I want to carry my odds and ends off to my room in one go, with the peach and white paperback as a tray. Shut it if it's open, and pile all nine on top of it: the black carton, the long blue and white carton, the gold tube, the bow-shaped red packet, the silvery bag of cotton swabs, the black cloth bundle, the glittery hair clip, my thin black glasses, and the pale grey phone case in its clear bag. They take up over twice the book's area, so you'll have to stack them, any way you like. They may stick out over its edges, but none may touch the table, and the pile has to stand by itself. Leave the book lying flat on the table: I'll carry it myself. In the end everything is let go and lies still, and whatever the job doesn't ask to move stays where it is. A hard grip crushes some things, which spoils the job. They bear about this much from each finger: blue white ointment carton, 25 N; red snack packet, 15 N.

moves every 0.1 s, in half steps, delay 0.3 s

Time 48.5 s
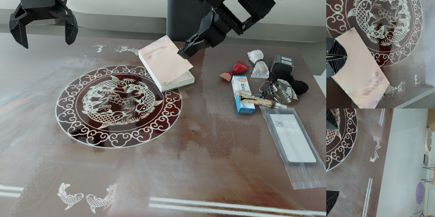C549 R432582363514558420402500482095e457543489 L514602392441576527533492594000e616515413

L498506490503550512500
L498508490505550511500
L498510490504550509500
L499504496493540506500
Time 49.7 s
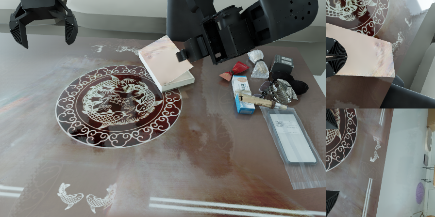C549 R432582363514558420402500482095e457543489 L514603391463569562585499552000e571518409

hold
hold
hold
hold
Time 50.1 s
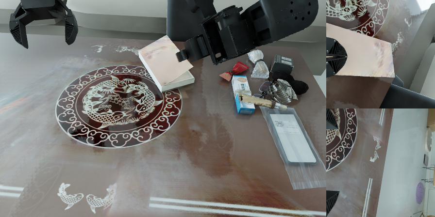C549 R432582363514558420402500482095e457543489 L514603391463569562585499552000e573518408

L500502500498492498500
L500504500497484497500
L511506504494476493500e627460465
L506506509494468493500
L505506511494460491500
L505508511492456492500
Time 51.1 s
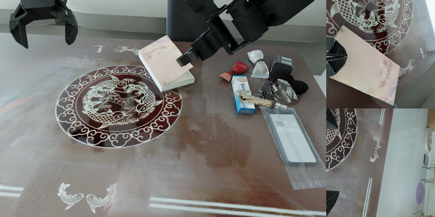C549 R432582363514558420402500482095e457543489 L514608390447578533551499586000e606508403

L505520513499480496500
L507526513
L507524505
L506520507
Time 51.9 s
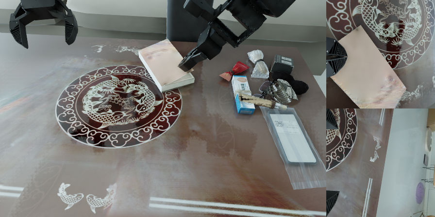C549 R432582363514558420402500482095e457543489 L516614392445582517529500596000e612510406

L500508502
L500514502
L503512503
L503512503
L500514502
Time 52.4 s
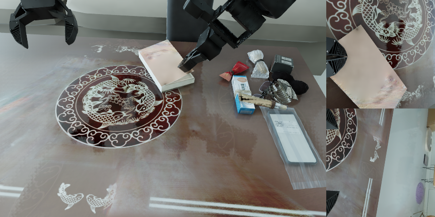C549 R432582363514558420402500482095e457543489 L516615391445582516529500596000e612510407

L500512502
L503512503
L503514503
L501512504
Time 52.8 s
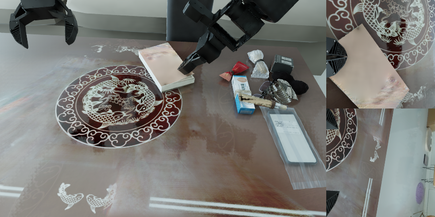C549 R432582363514558420402500482095e457543489 L516617391445582516529500596000e611512407

L501514504
L500500500
L500500500500500500500
hold
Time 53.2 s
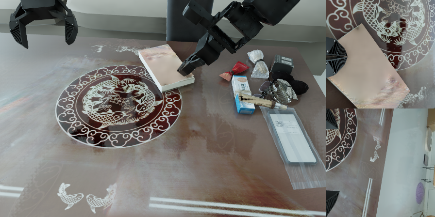C549 R432582363514558420402500482095e457543489 L515618391444581516529501596000e610512407

hold
hold
hold
L504480501
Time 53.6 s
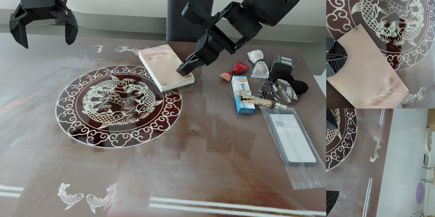C549 R432582363514558420402500482095e457543489 L515618391444581516529501596000e610512407

L507460503
L516446500500492500540
L525446502500484500540
L549466509501470496540
L563482516501456494526
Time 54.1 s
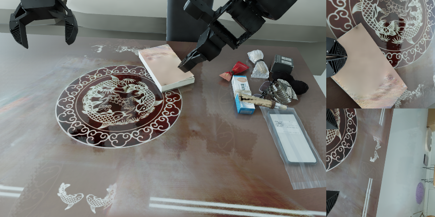C549 R432582363514558420402500482095e457543489 L517613392444581516527500596007e615509408

L578494525503450493514
L579498533503450495507
L583504530503450495500
L583510530505450495500
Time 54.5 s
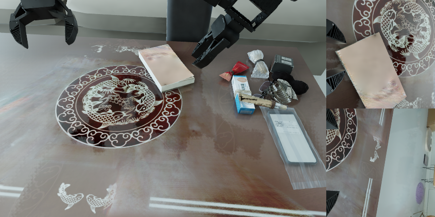C549 R432582363514558420402500482095e457543489 L530608394445584498497500600050e628505414

L589520531505448493500
L593524532503448493500
L590530533505456495500
L581532531505462495500
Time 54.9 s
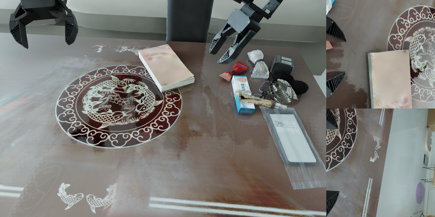C549 R432582363514558420402500482095e457543489 L548611398454586479459500591052e641504426

L558526520501470496500
L541520517502480498500
L519510510502490500500
L509504504
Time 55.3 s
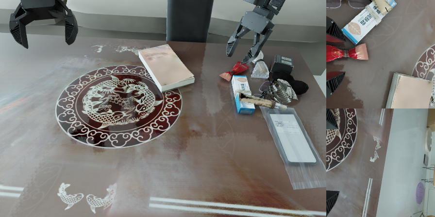C549 R432582363514558420402500482095e457543489 L565616403464588469435501576052e647503435

hold
hold
L493514495
L487524489
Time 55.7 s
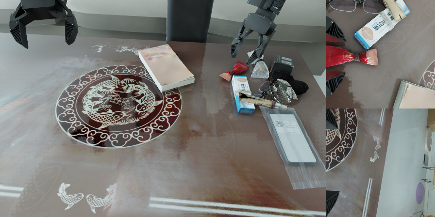C549 R432582363514558420402500482095e457543489 L567618404466588468432500573052e647504436

L485524489
L490514494
L493512495
L493514495
L493514495
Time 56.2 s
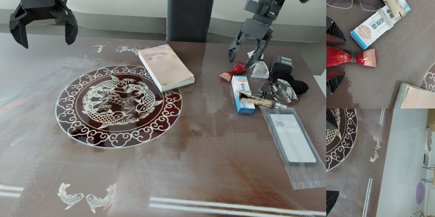C549 R432582363514558420402500482095e457543489 L565622402466588467431501573052e645507435

L491514496
L491512496
L493512495
L495508497
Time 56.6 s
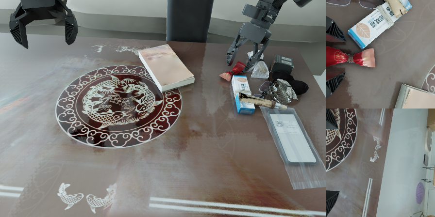C549 R432582363514558420402500482095e457543489 L564625401466588468431501573052e643508434

L496504499500502500495
L496500499500502500495
L498500498500502500494
L498498498500502502494
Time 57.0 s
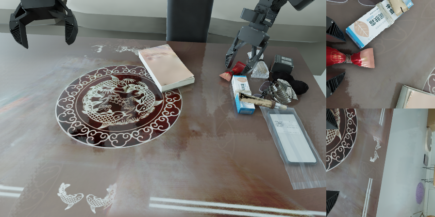C549 R432582363514558420402500482095e457543489 L563626401466588468431500573051e642510434

L497498497500500500494
L499498496500500500494
L498500498500500500494
L498500498500500500494
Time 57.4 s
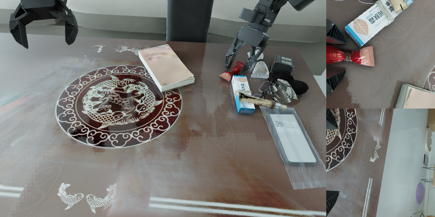C549 R432582363514558420402500482095e457543489 L563626401466589468432500573044e642510433

L500500500500500500494
L500500500500500500494
L500500500500500500494
L500500500500500500494
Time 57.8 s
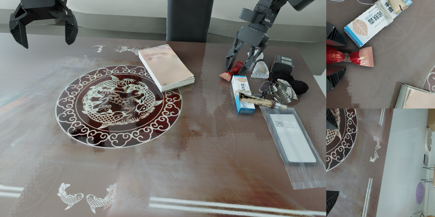C549 R432582363514558420402500482095e457543489 L563626401466588468432500573037e642510433

L500500500500500500494
L500500500500500500494
L500500500500500500494
L500500500500500500494
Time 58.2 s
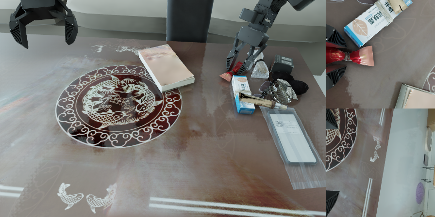C549 R432582363514558420402500482095e457543489 L563626401466588468432500573030e642510433

L500500500500500500495
L500500500500500500495
L500500500500500500507
hold
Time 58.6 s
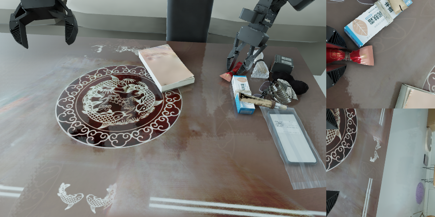C549 R432582363514558420402500482095e457543489 L563626401466588468432500573029e642510433

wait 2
L498480500
L496460501
L484436502
L474420504
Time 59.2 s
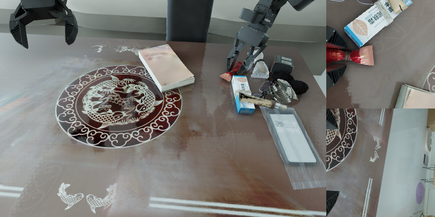C549 R432582363514558420402500482095e457543489 L563625401466589469432500573029e643509433

L443438511498508502500
L420464518498514502500
L394486530500518502500
L382498531500520502500
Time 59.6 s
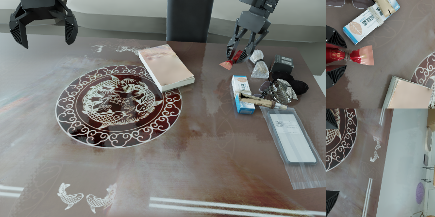C549 R432582363514558420402500482095e457543489 L558613402466589468433501574029e643507432

L378504530500520502500
L381504529500520500500
L382504531500520500500e410554473
L381504529500518500500e405550481
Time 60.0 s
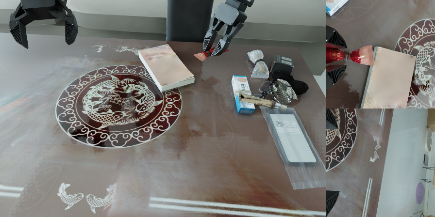C549 R432582363514558420402500482095e457543489 L535611409461588474444500583029e631514424

L398506527500514500500
L414506526500514500500
L441506520500510500500
L458504514500508500500
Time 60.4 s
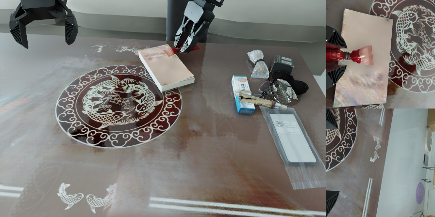C549 R432582363514558420402500482095e457543489 L511612414458588479456500590029e614523419

L483504508
L495500503
hold
hold
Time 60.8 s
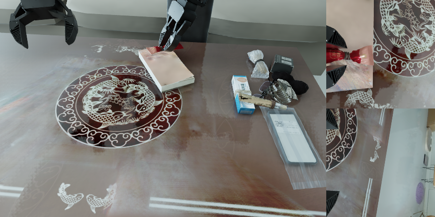C549 R432582363514558420402500482095e457543489 L501612417457588481461500592029e604526417

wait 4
L500512502
L500520502
L498520502
L497514503
L498512502
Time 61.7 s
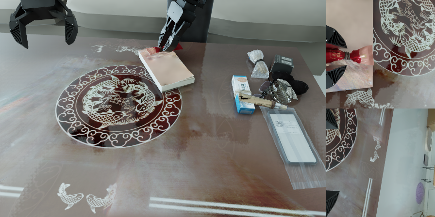C549 R432582363514558420402500482095e457543489 L502615417457588481461501592029e604526417

L498514502
L499516504
L497512505
L497506505500500500514
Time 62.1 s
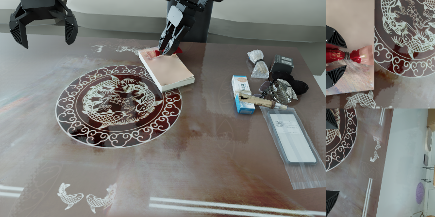C549 R432582363514558420402500482095e457543489 L502617416457588481461501592029e603527418

L497502503500500500509
L498500502500500500506
hold
hold
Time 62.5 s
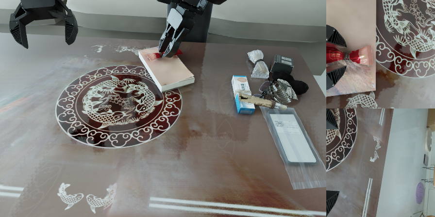C549 R432582363514558420402500482095e457543489 L502619417457588481461501592037e602527418

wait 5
L502480500
L504460499
L515436493500498502540
L524422490498498502540
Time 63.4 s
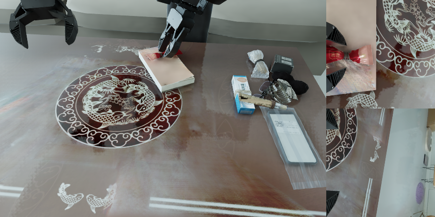C549 R432582363514558420402500482095e457543489 L502618418457589482461500592038e604527418

L554442486497490503536
L579468486495482505518
L610492489495476505507
L622498495495474507500
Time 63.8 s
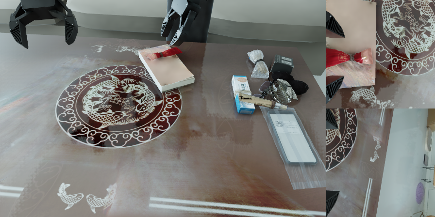C549 R432582363514558420402500482095e457543489 L508605417457588480458500591076e613523419

L629504497495474507500
L627502498495476507500
L629504497497474505500
L629504497495474505500
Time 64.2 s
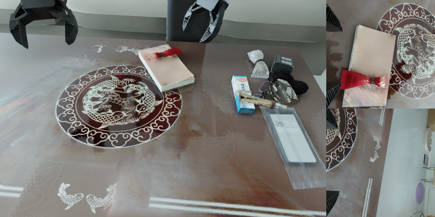C549 R432582363514558420402500482095e457543489 L532603413457584467442503581083e633515428

L627506498495476505500
L631512499497476505500
L632514493497478505500
L634518494497478503500
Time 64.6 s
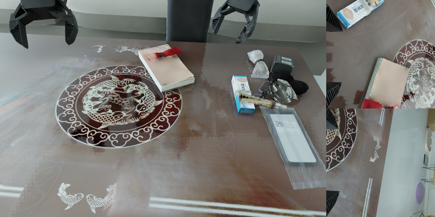C549 R432582363514558420402500482095e457543489 L557603411460580455428502569083e650503442

L632518493497480503500
L631522497497480503500
L618520494496482501500
L600518500498486500500
